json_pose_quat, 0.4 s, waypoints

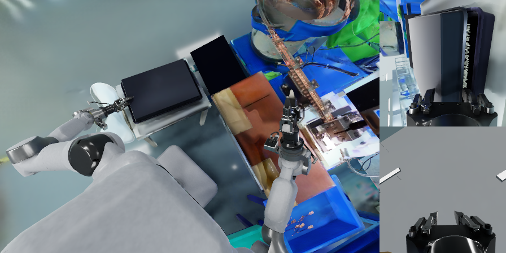R 494 -69 359, 21 65 73, -94 -7 33, 33. L 202 553 -202, 91 -10 -39, -38 15 -91, 51. Camera 133 -14 862, 18 18 -97, 70 -71 0
{"right": {"position": [0.494, -0.069, 0.359], "rotation": [0.590, -0.135, 0.342, 0.719], "gripper": 0.033}, "left": {"position": [0.202, 0.553, -0.202], "rotation": [0.390, -0.525, 0.649, -0.390], "gripper": 0.051}}

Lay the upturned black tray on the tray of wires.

{"left": {"position": [0.204, 0.559, -0.200], "rotation": [0.393, -0.520, 0.649, -0.392], "gripper": 0.009}}
